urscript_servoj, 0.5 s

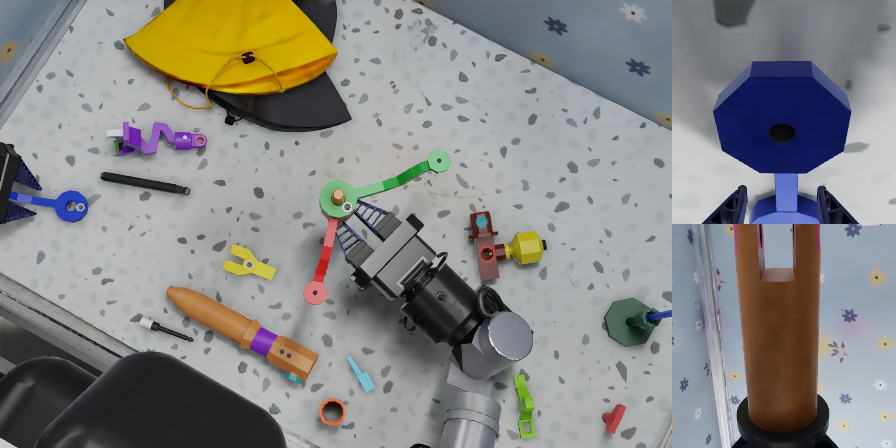R joints -26 -19 17 -59 -128 66 -24, 401 18 172, 26 96 0, -96 26 0, 22. L joints -9 93 -53 -92 123 33 3, 211 438 26, 8 -24 -97, 94 34 0, 37. Camera 191 -101 1317, 16 9 -98, 48 -87 0
servoj([-0.4604, -0.3313, 0.2924, -1.0254, -2.2285, 1.1600, -0.4190]) # right
rq_move(201) # right
servoj([-0.1492, 1.6290, -0.9262, -1.6097, 2.1464, 0.5700, 0.0564]) # left
rq_move(163) # left

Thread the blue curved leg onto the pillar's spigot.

rq_move(255) # right
servoj([-0.1651, 1.5879, -0.9384, -1.5816, 2.1190, 0.5602, 0.0490]) # left
rq_move(255) # left
